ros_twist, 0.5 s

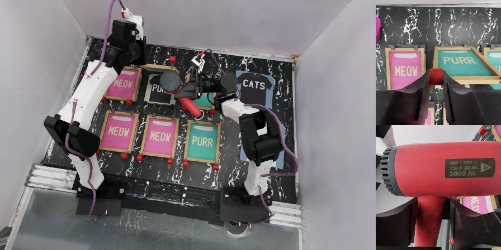R 358 1 218, -9 99 7, 32 10 -94, 54. L 520 158 218, 73 -6 -68, -8 -100 0, 20. Camera 38 -43 856, 30 0 -95, 4 -100 1

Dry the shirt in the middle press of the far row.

right_twist: {linear: {x: 0.001, y: -0.001, z: 0.000}, angular: {x: 0.00, y: 0.00, z: 0.00}}
right_gripper: {position: 0.035}
left_twist: {linear: {x: 0.003, y: 0.000, z: 0.000}, angular: {x: 0.01, y: -0.02, z: 0.00}}
left_gripper: {position: 0.017}
